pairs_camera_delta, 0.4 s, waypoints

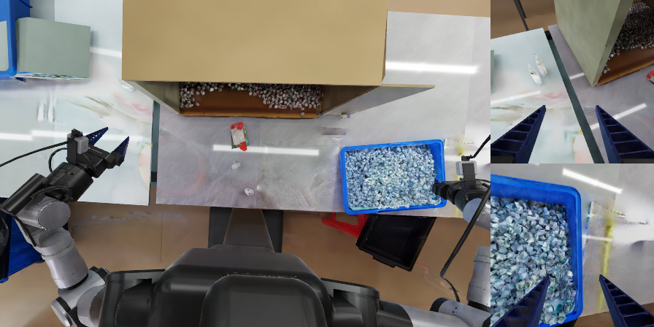R 708 57 820, 31 -35 89, 93 -7 -35, 70. L -397 -90 725, 33 -76 56, 91 41 1, 70. Camera 936, 0 3 -100

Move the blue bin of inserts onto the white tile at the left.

R: position x=+17 y=-34 z=+51 rotation rx=+0.9 ry=+1.6 rz=-0.2 grip=-42 | L: position x=+71 y=+19 z=+14 rotation rx=-14.6 ry=-1.0 rz=-5.2 grip=-42
